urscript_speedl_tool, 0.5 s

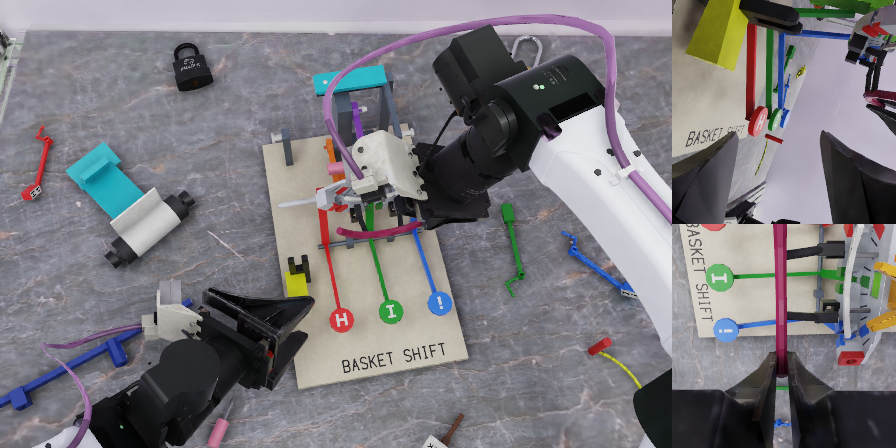R 94 670 320, -50 86 -4, -17 -5 98, 8. L -54 756 228, 49 40 77, 17 -91 37, 60. Camera 868, -1 91 42, 100 1 0

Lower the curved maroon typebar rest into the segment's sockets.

speedl(in_tool([0.000, 0.002, 0.003, 0.00, 0.00, 0.00]), a=5) # right
rq_move(255) # right
speedl(in_tool([0.000, 0.000, 0.000, 0.00, 0.00, 0.00]), a=5) # left
rq_move(82) # left
